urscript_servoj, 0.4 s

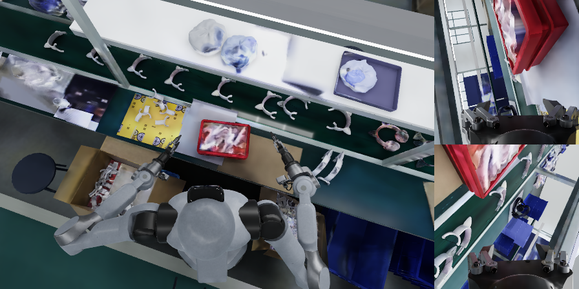R joints -112 58 75 137 -61 28 -19, 390 -326 267, 92 28 -28, 10 52 85, 74. L joints 84 -23 -8 -119 52 7 -13, 435 162 138, 80 -55 -23, -10 25 -96, 90. Camera 1 -21 1312, 32 -2 -95, -3 -100 1
servoj([-1.9479, 1.0040, 1.3103, 2.3893, -1.0643, 0.4817, -0.3322]) # right
rq_move(45) # right
servoj([1.4657, -0.3954, -0.1481, -2.0793, 0.9036, 0.1285, -0.2253]) # left
rq_move(0) # left

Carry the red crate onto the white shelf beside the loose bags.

servoj([-1.9445, 0.9844, 1.1217, 2.3580, -1.2660, 0.4116, -0.1953]) # right
rq_move(9) # right
servoj([1.3671, -0.4382, -0.0835, -2.0553, 1.0616, 0.1022, -0.1763]) # left
